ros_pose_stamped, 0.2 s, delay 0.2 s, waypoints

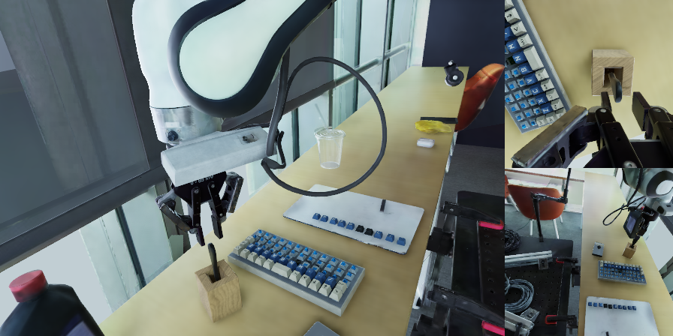R 665 279 157, 0 0 -100, 40 92 -1, 28. Camera 352 557 450, 56 -72 -41, -81 -57 -9
pose: {position: {x: 0.6654, y: 0.2790, z: 0.1573}, orientation: {x: -0.203, y: -0.979, z: 0.002, w: 0.002}}
gripper: {position: 0.0283}

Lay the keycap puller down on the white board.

pose: {position: {x: 0.6642, y: 0.2807, z: 0.1273}, orientation: {x: -0.206, y: -0.978, z: 0.001, w: 0.000}}
